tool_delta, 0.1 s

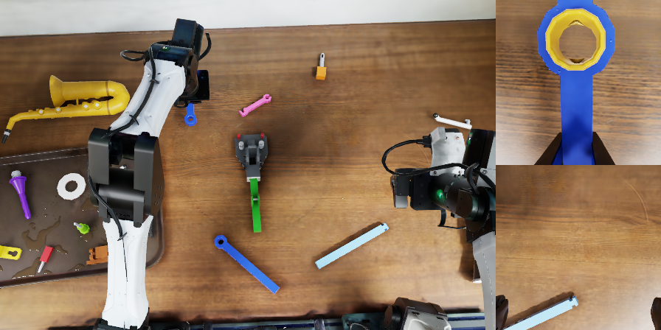R 310 700 238, -4 88 47, 100 2 4, 92. L -138 839 499, -5 95 29, 100 3 9, 17. Camera 890, 0 93 36, 100 0 0

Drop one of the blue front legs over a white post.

R496526494493501510500 L493528459494505518485
